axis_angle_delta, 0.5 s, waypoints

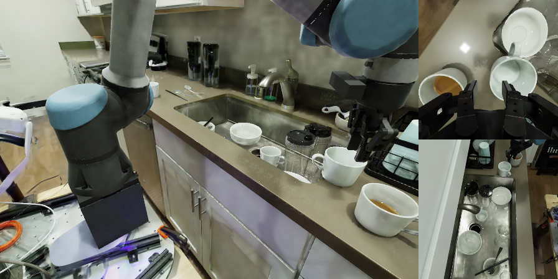R 448 -412 124, 7 0 -100, 75 66 5, 36. Camera -41 -499 362, 54 68 -50, 78 -63 0

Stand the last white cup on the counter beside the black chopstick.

position: 0.2 1.1 -0.6; rotation: 0.20 -0.06 -0.98 21.8; gripper: 3.6
